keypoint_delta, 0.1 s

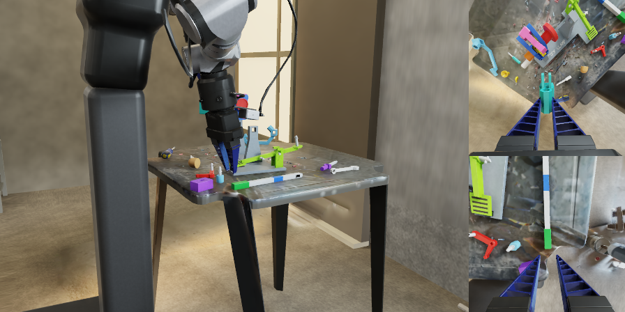R -9 267 1050, 22 97 12, 54 -1 -84, 32. L -94 89 1462, 21 97 -8, -38 0 -92, 21. Camera 325, 0 22 98, 100 0 0

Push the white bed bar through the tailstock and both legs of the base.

R500500500498500504503500496 L520477481504499514491499474
